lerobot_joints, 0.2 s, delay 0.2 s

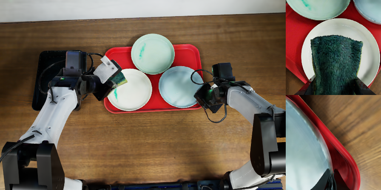R joints 2 100 52 -29 -14 51, 334 -195 23, 22 25 -94, -66 -67 -33, 4. L joints -5 93 63 -32 28 39, 374 135 134, 37 -51 -77, -78 -62 3, 36. Camera 24 33 901, 36 -1 -93, -4 -100 -1
{"right_j1.pos": 2.2, "right_j2.pos": 100.2, "right_j3.pos": 52.4, "right_j4.pos": -28.6, "right_j5.pos": -13.7, "right_j6.pos": 50.9, "right_grip.pos": 4, "left_j1.pos": -5.4, "left_j2.pos": 92.7, "left_j3.pos": 63.1, "left_j4.pos": -31.5, "left_j5.pos": 28.1, "left_j6.pos": 39.2, "left_grip.pos": 39}

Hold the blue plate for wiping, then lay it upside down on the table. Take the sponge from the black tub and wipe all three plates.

{"right_j1.pos": 2.2, "right_j2.pos": 100.2, "right_j3.pos": 52.4, "right_j4.pos": -28.6, "right_j5.pos": -13.7, "right_j6.pos": 50.9, "right_grip.pos": 0, "left_j1.pos": -4.3, "left_j2.pos": 90.6, "left_j3.pos": 60.5, "left_j4.pos": -30.3, "left_j5.pos": 27.6, "left_j6.pos": 39.6, "left_grip.pos": 27}
